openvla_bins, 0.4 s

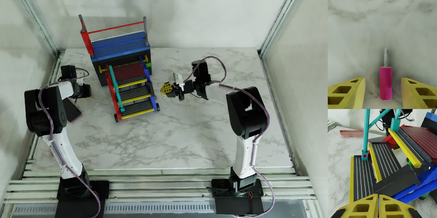R -5 -79 967, -97 14 18, -8 -94 32, 0. L -404 -83 1122, -7 0 100, 99 -11 7, 36. Camera 946, 1 -50 -87

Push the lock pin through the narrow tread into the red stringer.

128 128 128 128 128 128 0 128 128 128 128 128 128 99
